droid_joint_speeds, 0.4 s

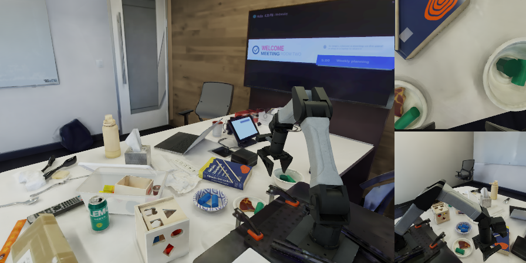R joints -46 135 99 -44 -2 -24, 296 -326 129, 14 -9 -99, -37 -93 3, 74. Camera -100 571 642, 67 -65 -34, -69 -72 3

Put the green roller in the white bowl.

[0.47, -0.22, -0.75, 0.29, -0.01, -0.43, 0.00]
